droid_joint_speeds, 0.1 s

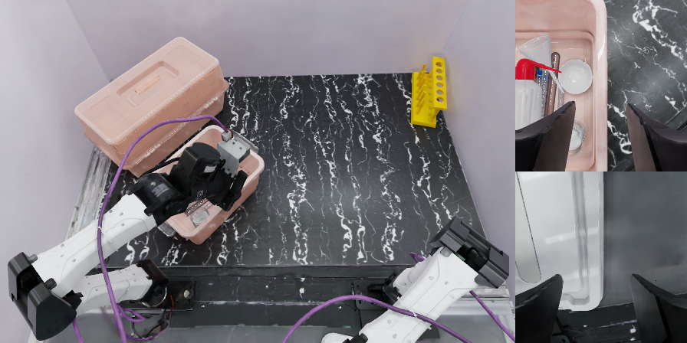R joints 133 85 63 -49 -12 -33, -211 -99 105, -35 8 -93, 22 97 0, 67. L joints -44 60 54 -36 -2 -2, 218 103 190, 56 -49 -67, -66 -75 0, 53. Camera -176 11 941, 50 3 -86, 1 -100 -3

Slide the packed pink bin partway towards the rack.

[0.00, 0.00, 0.01, 0.01, -0.02, -0.01, 0.26, 0.01, -0.02, -0.32, 0.31, 0.01, -0.01, 0.44]
